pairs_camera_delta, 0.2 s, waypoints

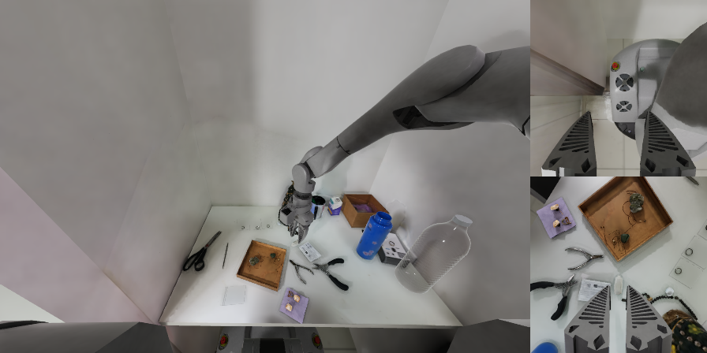R 141 273 688, 1 87 50, -59 -40 70, 36. L -198 770 513, 0 76 65, 100 0 0, 119. Base. Camera 631, 0 -87 -50

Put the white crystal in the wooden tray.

R: position x=+1 y=+0 z=+1 rotation rx=+0.1 ry=-2.4 rz=-1.5 grip=+28 | L: position x=+0 y=+0 z=+0 rotation rx=-0.1 ry=+0.0 rz=+0.0
